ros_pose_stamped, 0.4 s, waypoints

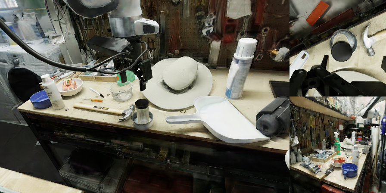R 385 -431 178, -2 0 -100, 45 89 -1, 88. Camera -53 -614 453, 79 26 -56, 27 -96 -6
pose: {position: {x: 0.3846, y: -0.4307, z: 0.1775}, orientation: {x: -0.232, y: -0.973, z: 0.002, w: 0.009}}
gripper: {position: 0.0880}

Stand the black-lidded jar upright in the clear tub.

pose: {position: {x: 0.3889, y: -0.4518, z: 0.1570}, orientation: {x: -0.210, y: -0.978, z: -0.001, w: -0.001}}
gripper: {position: 0.0876}
